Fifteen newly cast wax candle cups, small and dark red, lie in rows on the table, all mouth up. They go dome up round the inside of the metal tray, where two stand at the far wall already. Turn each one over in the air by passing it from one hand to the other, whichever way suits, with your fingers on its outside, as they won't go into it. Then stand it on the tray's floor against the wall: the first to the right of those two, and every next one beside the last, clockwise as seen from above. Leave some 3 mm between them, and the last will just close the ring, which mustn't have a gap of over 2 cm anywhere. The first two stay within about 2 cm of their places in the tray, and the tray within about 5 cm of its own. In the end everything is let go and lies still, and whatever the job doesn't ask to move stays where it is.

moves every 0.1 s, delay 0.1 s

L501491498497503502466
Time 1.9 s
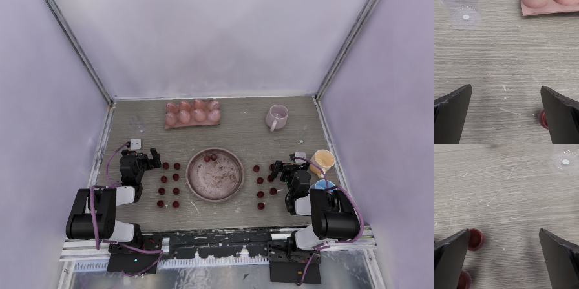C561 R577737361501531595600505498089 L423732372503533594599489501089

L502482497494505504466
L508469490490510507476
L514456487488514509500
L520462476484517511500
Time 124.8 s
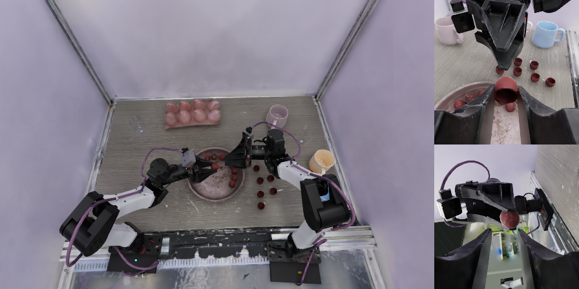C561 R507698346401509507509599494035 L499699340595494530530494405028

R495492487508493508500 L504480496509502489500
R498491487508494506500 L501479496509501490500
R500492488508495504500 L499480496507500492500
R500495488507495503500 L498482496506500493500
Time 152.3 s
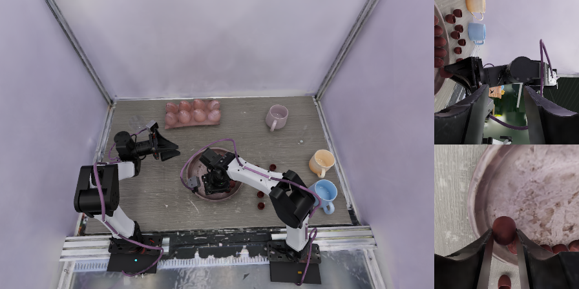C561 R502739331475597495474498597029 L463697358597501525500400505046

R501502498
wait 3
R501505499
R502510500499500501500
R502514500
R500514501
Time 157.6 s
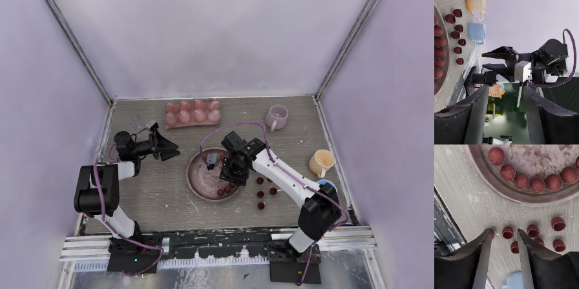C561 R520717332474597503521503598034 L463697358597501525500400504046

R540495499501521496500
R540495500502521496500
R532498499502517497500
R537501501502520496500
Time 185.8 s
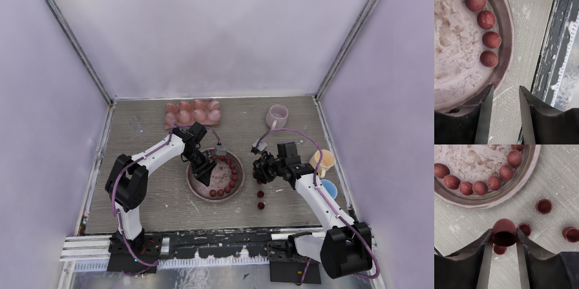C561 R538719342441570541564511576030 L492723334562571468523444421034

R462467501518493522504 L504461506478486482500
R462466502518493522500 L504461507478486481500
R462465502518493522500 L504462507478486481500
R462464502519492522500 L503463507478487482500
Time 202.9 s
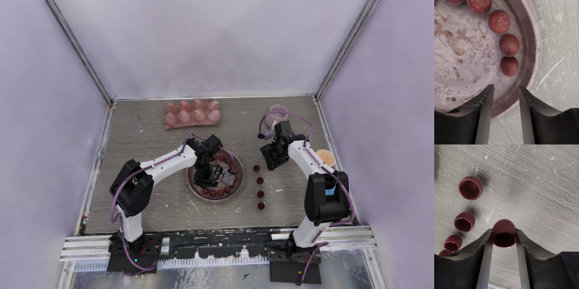C561 R559734356480595525586506550030 L489733334532592478470488405033

R464466499520490519500 L502475492473485490500
R464464500522490520490 L503475493473484489500
R463463501523490520490 L504473494473484489500
R463463502523490521504 L504472495473484488500
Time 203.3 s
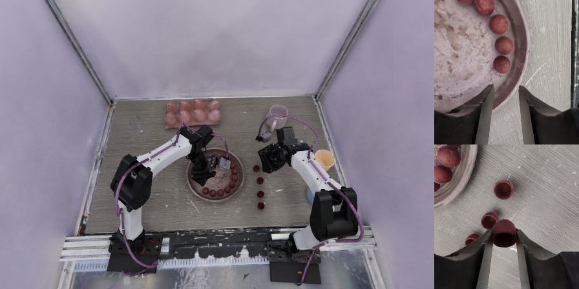C561 R552728352464587533581511558030 L488728335544583466485470406033

R462463502522490521500 L504470496473484488500
R461463501522490521490 L504470496473483488500
R461462500522491521490 L505469497473483487500
R461461499522491522504 L505468498474483487500
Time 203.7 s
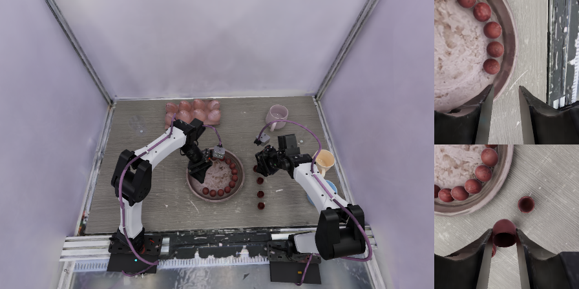C561 R543722350448575542574514566030 L488723336556571458497451413033

R461460500522491522500 L506467500474483487500
R461459500522491522490 L506466501474482487500
R461459499522491522490 L507466502474482486500
R461458498522490522504 L507466503474482486500
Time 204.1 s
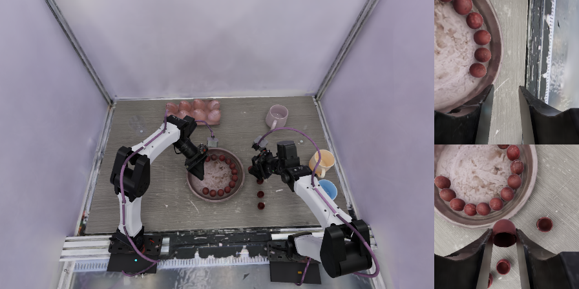C561 R534717347435560547567515573030 L487717337569557456506434425033

R461456497522490522500 L507466504474482486500
R462455497522490522490 L506466504474482486500
R462455496523491523490 L506467504473481487500
R463454496523491523504 L506468504473481487500
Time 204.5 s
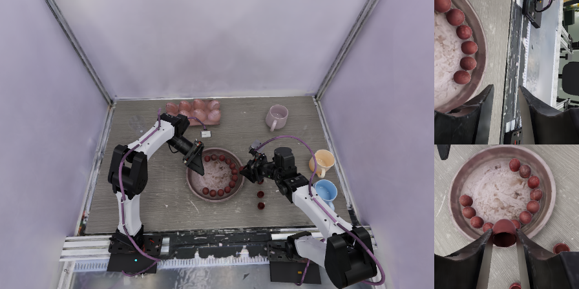C561 R524712344423542548558516580030 L488711340581542459512420441033

R463453496523491523500 L506468504474481486500
R464450496524491523490 L507463507477481485500
R465451496524491522490 L509457507480481484500
R468456495522492521504 L510455509484483484500
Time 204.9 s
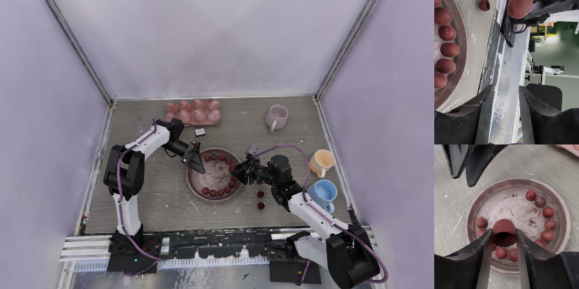C561 R514707342414522546550513586030 L489709339590528466518406470033

R475462496519493518500 L509458510489487484500
R480463497518494517490 L510462512490489485500
R484464499517495515490 L509467509490490486500
R486467498516496514504 L508468505491491487500
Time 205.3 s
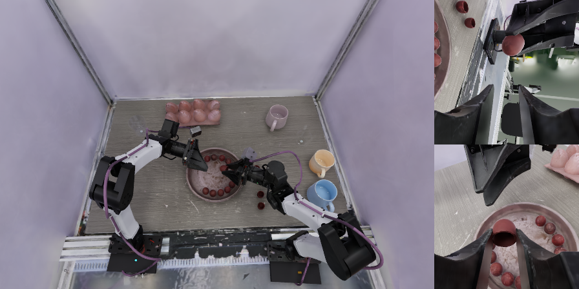C561 R506702341410506542543509590030 L492704341596518478515402486033

R488470496515496513500 L507466502493492487500
R492474495512497511490 L505465499497494488500
R493475497511497511490 L504465497499495488500
R493476497511497510504 L503468496500494490500
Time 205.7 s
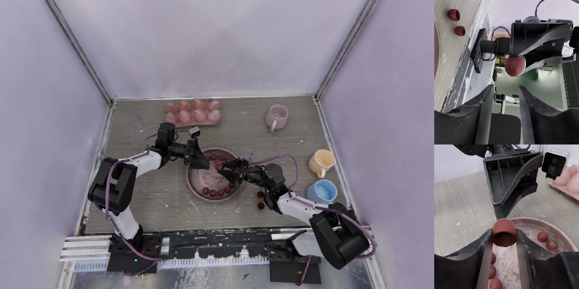C561 R502700340408496539539505592030 L493703344598510485510401500033

R492478497511497510500 L504471497502494491500
R493479497510497510490 L505477497503495493500
R496478496509498509490 L503481498504496494500
R499479496508498507504 L502486498505497495500
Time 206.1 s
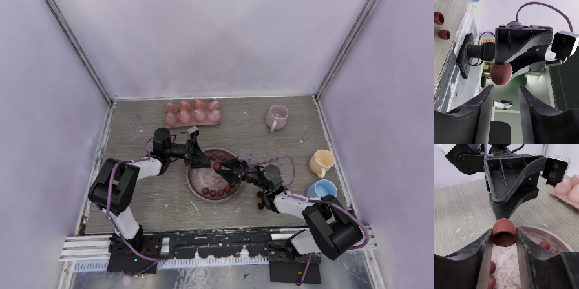C561 R499699341408490537537503593030 L494698343599504489504400506033

R500479495507498506500 L500490498505498496500
R500482495506498505490 L500493498505499497500
R500483496505499505490 L500495498505499498500
R501485496505499504504 L500496498505499498500
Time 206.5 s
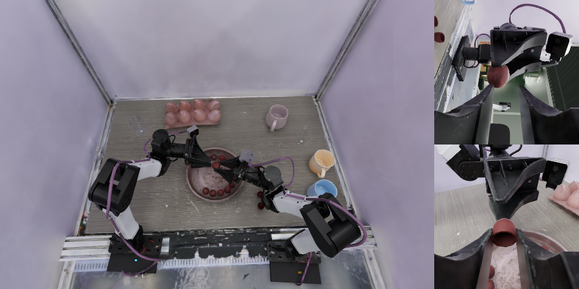C561 R499697341408487537537502593030 L495696343600502491502400506033

R501489497504499503500 L500497498504499499500
R501492497503499502490 L500496498504500499500
R501495498 L500496499503500499500
R501497499501500500504 L500496499503500499500
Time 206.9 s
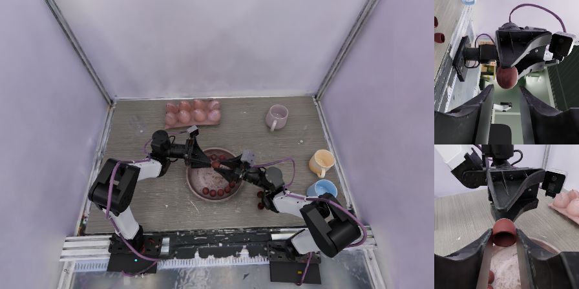C561 R499694340408483535536500593030 L495696343600501491502400504033

L500496499503500499500
R501500500500501500490 L500497499
R500502501 L500498499
R500504502499501499504
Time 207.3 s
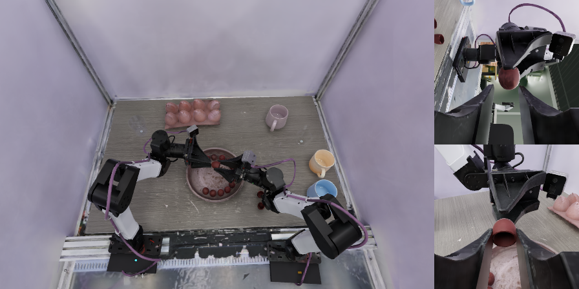C561 R499693339408481534535499594030 L495695343600501491501400502033

R500503502
R500502502499501499490
R500502502
R500502502499501499504
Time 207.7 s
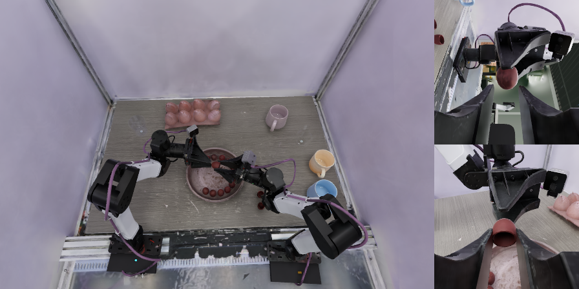C561 R499693339408482534535499594030 L495695343600501491501400501033

R500502502
R500501502500501500490
hold
R500499501500500500504
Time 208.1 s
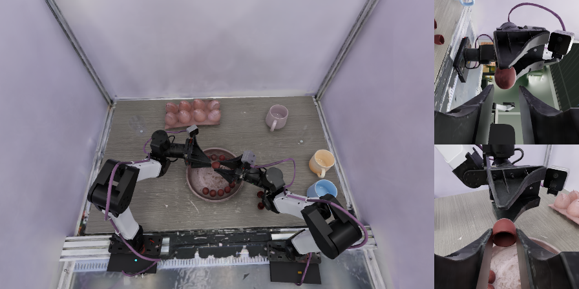C561 R499694339408483535535500594030 L495695343600501491501400501033

hold
R500500500500500500490
R500499501
R500499500501500500504
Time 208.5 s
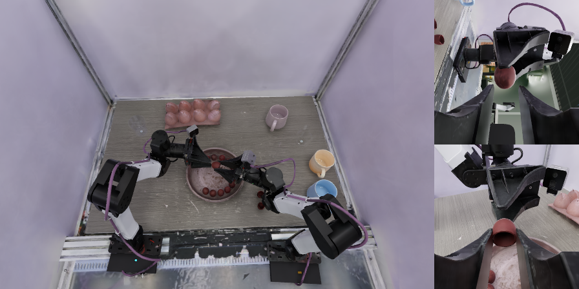C561 R499694339408483535535500594030 L495695343600501491501400501033

L504502498500500500516
R500499500500500500490 L507502497500500501516
L510503496500500501512
R500499500500500500504 L507502497
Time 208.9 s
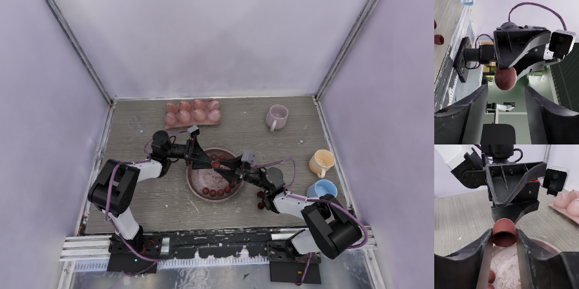C561 R499694339408483535535500594030 L496696342600501490501400501049

L506501498
R500499501501500500490 L506501499
L508500498
R500499500501500500504 L509500497
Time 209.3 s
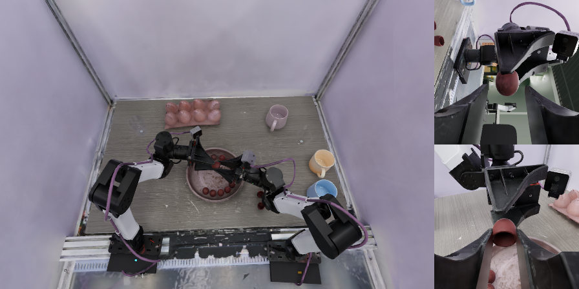C561 R499694339408483535535500594030 L498696341600501490501400500049

R500499500 L506500498
R500499500501500500490 L503500500
L500500502
R500499500500500501504
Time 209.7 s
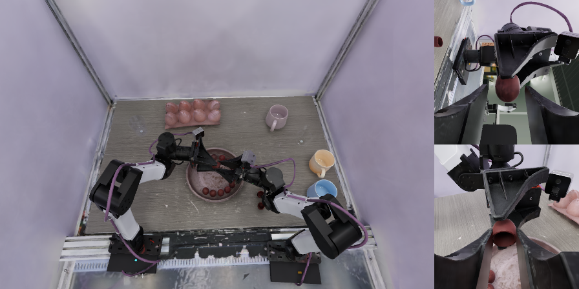C561 R499694340408483535535500594030 L500696340600501490501400500049

hold
R500499500500500501490
hold
R500499500500500501504
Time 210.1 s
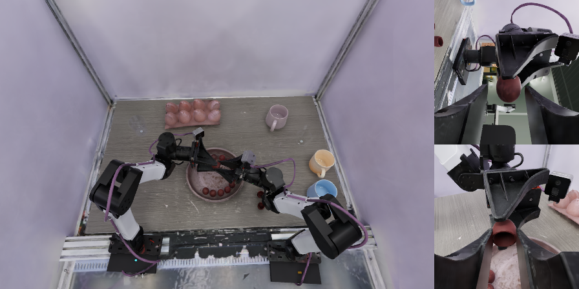C561 R499694340408483535535500593030 L500697340600502491502400502049

L500498501501500500475
R500499500500500500490 L500498501501500500475
L500499501501500500482
R500498500501500501504 L500501501500500500495
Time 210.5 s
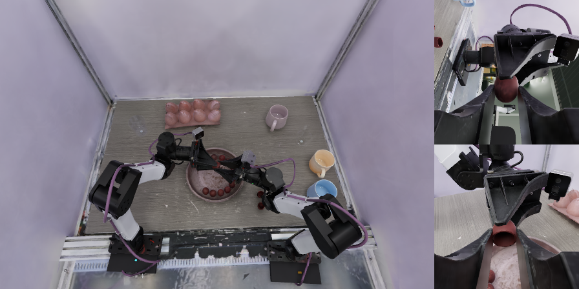C561 R499694340408483535535500594030 L500696340600502491502400501030

L500501501500500500495
R500498500501500501490 L501501501500500500495
L501501501500500500505
R500498500501500500504
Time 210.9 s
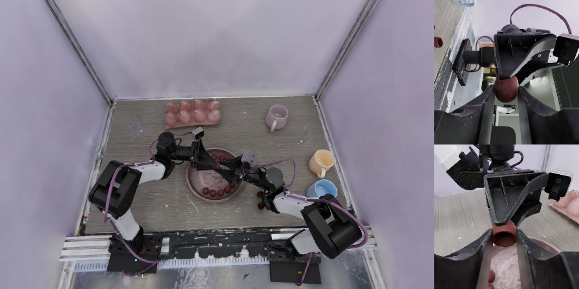C561 R499694340408483535535500594030 L500696340600502491502400501030

hold
R500498500500500500490
hold
R500498500500500500504
